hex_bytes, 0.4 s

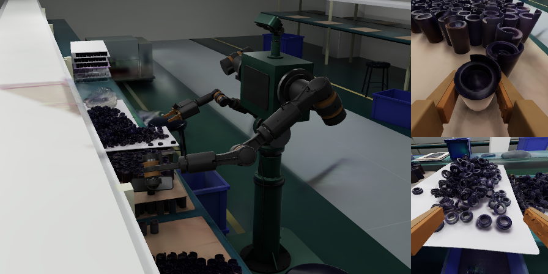R -186 716 2234, -87 36 -33, -34 3 94, 72. L -202 767 1573, -14 47 87, 99 1 16, 26. Camera 802, 0 34 94, 100 0 0

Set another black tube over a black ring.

80080080080080080000293880173C800800800FE0
